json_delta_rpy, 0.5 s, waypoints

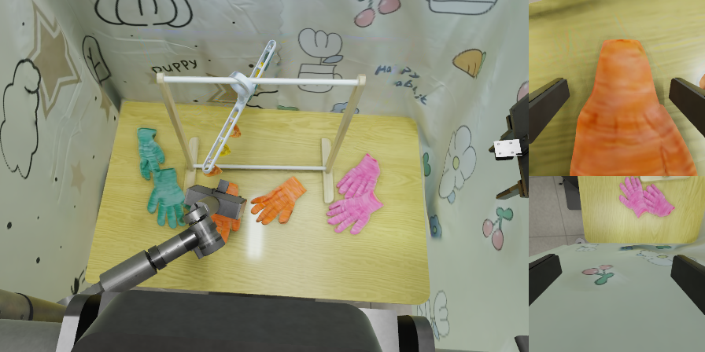R 334 -406 529, -2 5 -100, 100 -1 -2, 80. L 420 120 31, 45 -11 -88, -24 -97 0, 75. Camera 64 -18 1148, 36 2 -93, 6 -100 0

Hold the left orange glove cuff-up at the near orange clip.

{"right": {"position": {"x": 0.0, "y": 0.2, "z": -0.1}, "rotation": {"roll": 0.0, "pitch": -0.1, "yaw": -0.1}}, "left": {"position": {"x": 8.8, "y": -1.8, "z": -16.8}, "rotation": {"roll": 0.0, "pitch": 0.0, "yaw": 0.7}, "grip": 0.87}}
